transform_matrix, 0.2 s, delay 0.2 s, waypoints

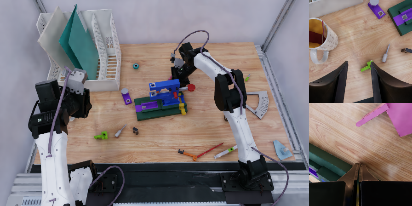R 441 -39 14, -1 53 -85, 23 -83 -51, 0. L 229 305 238, 77 -21 -60, -28 -96 -3, 31. Camera -200 51 920, 53 0 -85, -1 -100 -1
right matrix: 0.972 0.235 -0.008 0.441 0.204 -0.826 0.525 -0.039 0.117 -0.512 -0.851 0.014; gripper: 0.000
left matrix: 0.566 -0.282 0.775 0.229 -0.188 -0.959 -0.212 0.305 0.803 -0.025 -0.595 0.238; gripper: 0.031

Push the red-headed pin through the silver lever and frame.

right matrix: 0.963 0.268 -0.002 0.441 0.223 -0.794 0.565 -0.028 0.150 -0.545 -0.825 0.022
left matrix: 0.532 -0.339 0.776 0.230 -0.226 -0.940 -0.256 0.302 0.816 -0.040 -0.577 0.240
